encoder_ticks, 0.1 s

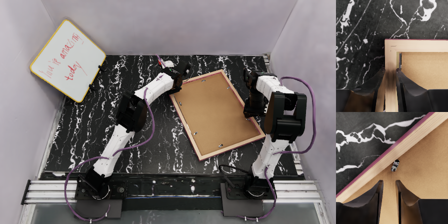R joints -4 111 77 -62 17 108, 344 -355 46, -10 -31 -95, -93 37 -2, 19. L joints -36 149 133 -51 -29 -50, 497 23 27, 56 20 -80, 36 -93 2, 15. Camera -189 33 957, 51 0 -86, 0 -100 0
1998,3307,2930,1342,2247,3280,19,1644,3744,3564,1467,1715,1482,15

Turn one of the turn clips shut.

1997,3311,2931,1334,2247,3278,21,1644,3744,3564,1467,1715,1482,0
